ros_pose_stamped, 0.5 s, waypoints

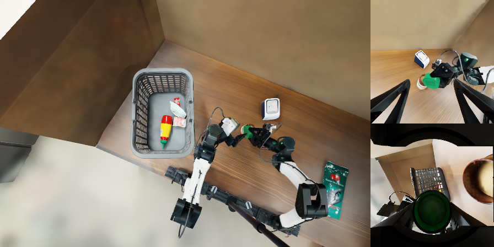R 370 76 153, 13 98 -14, -21 -11 -97, 68. L 338 152 258, 71 -65 -29, -54 -75 37, 82. Camera 92 328 1199, 17 7 -98, 41 -91 0
right_pose: {position: {x: 0.3696, y: 0.0763, z: 0.1526}, orientation: {x: -0.745, y: 0.123, z: 0.018, w: 0.656}}
right_gripper: {position: 0.0684}
left_pose: {position: {x: 0.3381, y: 0.1518, z: 0.2577}, orientation: {x: 0.790, y: -0.136, z: 0.503, w: 0.323}}
left_gripper: {position: 0.0819}

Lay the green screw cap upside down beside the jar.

right_pose: {position: {x: 0.3778, y: 0.0788, z: 0.1743}, orientation: {x: -0.739, y: 0.099, z: -0.012, w: 0.667}}
right_gripper: {position: 0.0275}
left_pose: {position: {x: 0.3431, y: 0.1573, z: 0.2643}, orientation: {x: 0.792, y: -0.122, z: 0.508, w: 0.315}}
left_gripper: {position: 0.0818}
